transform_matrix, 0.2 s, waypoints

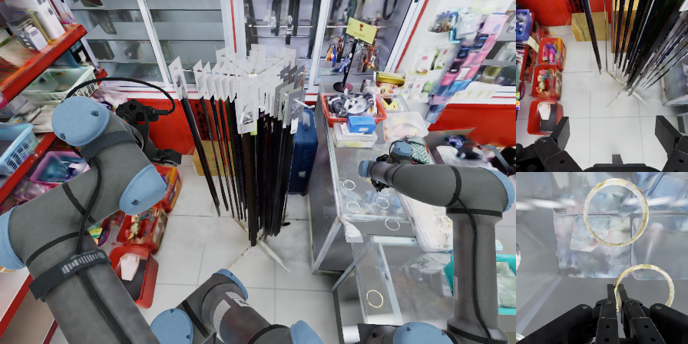R 734 -514 30, 0 0 -100, 0 -100 0, 5. L 372 370 632, 49 3 -87, -1 -100 -4, 87. Camera -64 76 1142, 63 4 -78, 5 -100 -1
right matrix: 1.000 -0.003 0.000 0.734 -0.003 -1.000 -0.005 -0.514 0.001 0.005 -1.000 0.030; gripper: 0.005
left matrix: 0.869 -0.006 0.495 0.372 -0.023 -0.999 0.029 0.370 0.494 -0.037 -0.869 0.632; gripper: 0.087

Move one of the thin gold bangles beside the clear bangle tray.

right matrix: 1.000 -0.002 0.000 0.734 -0.002 -1.000 -0.006 -0.514 0.000 0.006 -1.000 0.024; gripper: 0.000
